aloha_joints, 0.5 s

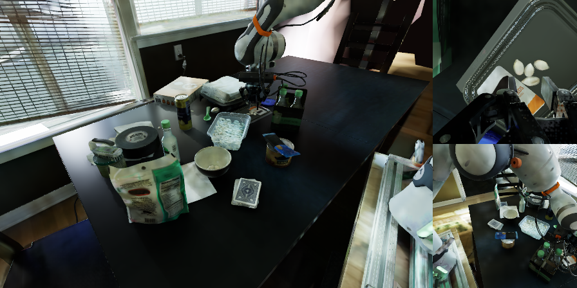R joints -19 47 -9 -93 10 137 34, 611 -301 36, -2 2 -100, 90 43 -1, 34. Camera 192 502 480, 51 -63 -59, -79 -61 -4
[-0.327, 0.813, -0.155, -1.615, 0.166, 2.387, 0.592, 0.39]

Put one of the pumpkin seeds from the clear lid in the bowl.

[-0.334, 0.870, -0.149, -1.566, 0.175, 2.417, 0.590, 0.40]
